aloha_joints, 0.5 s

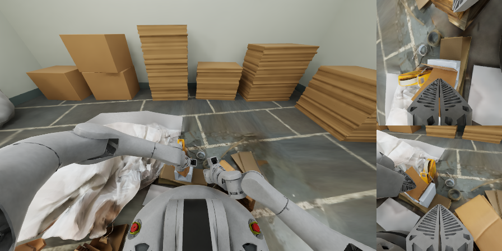R joints -56 -36 -31 -122 57 -50 -41, 446 -86 271, 59 18 -79, 29 -96 0, 0. L joints -17 27 113 -97 -35 58 4, 520 61 224, 45 -6 -89, -89 8 -46, 0. Base. Camera 45 25 976, 78 0 -63, 0 -100 0
[-0.295, 0.475, 1.971, -1.696, -0.616, 1.004, 0.068, 0.00, -0.985, -0.625, -0.549, -2.136, 0.999, -0.873, -0.722, 0.00, 0.000, 0.000, 0.000]

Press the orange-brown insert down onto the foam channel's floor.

[-0.283, 0.433, 1.997, -1.612, -0.604, 0.954, 0.064, 0.00, -0.987, -0.623, -0.544, -2.137, 0.997, -0.877, -0.720, 0.00, 0.000, 0.000, 0.000]
